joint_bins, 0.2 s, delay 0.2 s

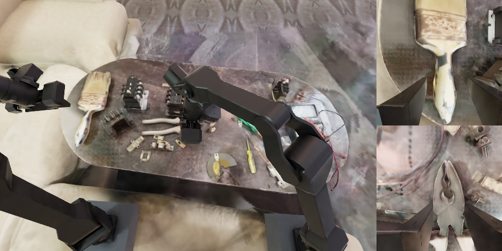R joints 45 134 111 -61 0 133, 339 58 16, 8 8 -99, -100 -3 -8, 29. L joints 39 109 92 -71 23 35, 325 455 111, 27 -29 -92, 2 -95 31, 45. Camera 51 45 590, 43 3 -90, 6 -100 0

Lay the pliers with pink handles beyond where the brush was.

127 119 126 120 128 127 0 128 128 128 128 128 128 132
